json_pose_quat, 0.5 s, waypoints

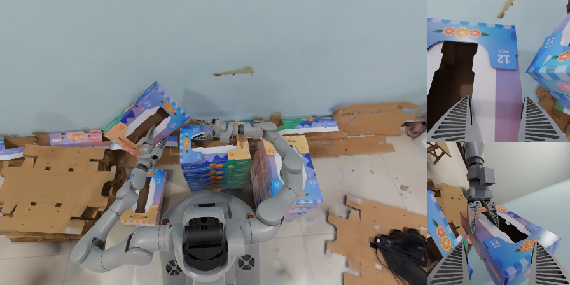R 576 41 679, 14 99 -5, 34 0 94, 119. L 601 242 611, 95 -27 -18, -31 -58 -76, 94. Camera -142 -30 1746, 50 -2 -86, -7 -100 -1
{"right": {"position": [0.576, 0.041, 0.679], "rotation": [0.069, -0.176, -0.705, -0.684], "gripper": 0.119}, "left": {"position": [0.601, 0.242, 0.611], "rotation": [0.189, -0.645, 0.420, -0.610], "gripper": 0.094}}

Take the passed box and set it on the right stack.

{"right": {"position": [0.592, 0.060, 0.734], "rotation": [-0.156, -0.158, -0.614, -0.757], "gripper": 0.120}, "left": {"position": [0.649, 0.117, 0.671], "rotation": [0.325, -0.523, 0.531, -0.581], "gripper": 0.088}}
